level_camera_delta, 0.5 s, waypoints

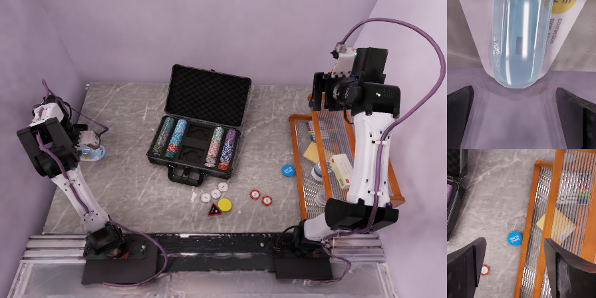R 316 584 528, -10 66 74, 99 1 13, 60. L -580 922 552, -14 99 0, 6 1 -100, 86. Camera 951, 4 85 52, 100 -4 0

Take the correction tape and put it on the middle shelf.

R500500500500500500501 L503522494498500499501
